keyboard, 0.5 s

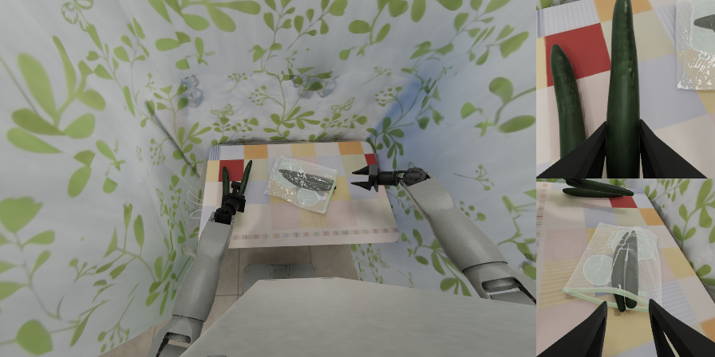R 372 752 358, -79 55 28, 21 -18 96, 44. L -151 863 319, 14 71 69, 97 4 -24, 32. Base. Camera 961, -1 90 43, 100 1 0

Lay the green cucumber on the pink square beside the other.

L> a42 f40 s12 k1 q12 l2 x32
